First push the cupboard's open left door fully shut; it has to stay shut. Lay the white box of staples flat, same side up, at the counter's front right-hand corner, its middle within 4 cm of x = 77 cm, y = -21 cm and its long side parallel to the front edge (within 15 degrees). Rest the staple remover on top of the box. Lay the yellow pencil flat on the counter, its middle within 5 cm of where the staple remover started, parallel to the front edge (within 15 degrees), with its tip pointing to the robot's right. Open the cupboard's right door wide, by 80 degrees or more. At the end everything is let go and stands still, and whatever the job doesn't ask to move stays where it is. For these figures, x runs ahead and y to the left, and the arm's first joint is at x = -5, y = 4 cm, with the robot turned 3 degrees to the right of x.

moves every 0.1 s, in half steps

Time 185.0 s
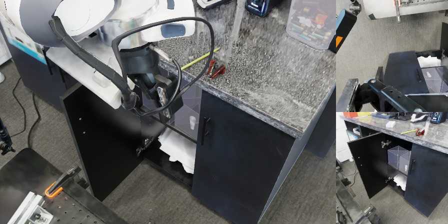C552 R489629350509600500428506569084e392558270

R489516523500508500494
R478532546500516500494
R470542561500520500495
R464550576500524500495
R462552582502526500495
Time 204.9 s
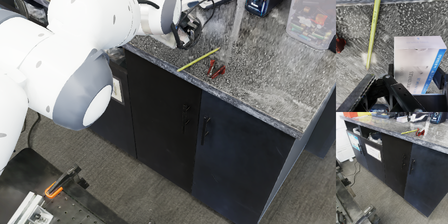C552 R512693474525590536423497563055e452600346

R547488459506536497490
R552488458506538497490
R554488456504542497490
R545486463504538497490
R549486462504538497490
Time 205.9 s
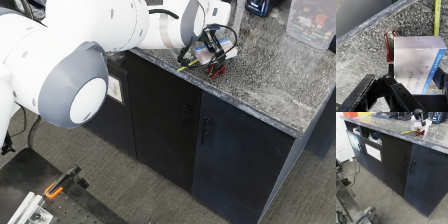C552 R535694453538590522461494592055e452596344

R545488461502538496490
R549488460502542496490
R542488467502536496490
R549486466505538495490
R555486464505540495490
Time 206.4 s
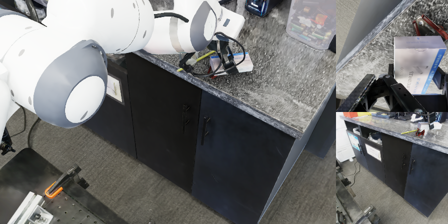C552 R545695442542590513484493598055e452596343

R548486474505536495490
R554488472503538494490
R560488473505540495490
R552488484503536492490
R560492483505538493490
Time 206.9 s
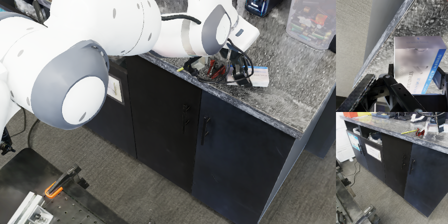C552 R555694430544590503509493599055e453596343

R566496484505540493490
R561500493503534492490
R570502490503536490490
R574504487503538490490
R567502494505534491490
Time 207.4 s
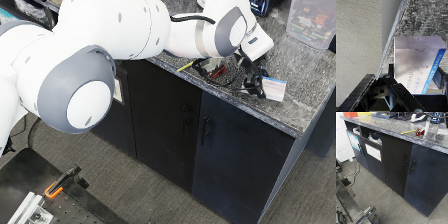C552 R564695419543590492532492594055e455600343

R574502491505536491490
R574502489505536491490
R570500490503534490490
R560514501503526490490
R549524514503520490490
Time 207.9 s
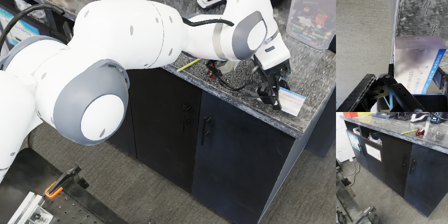C552 R574696410540590484552492585055e460607343

R538532523503514490490
R531526528501510490490
R522522533501506490490
R518516534501502490490
R514508536501500490490
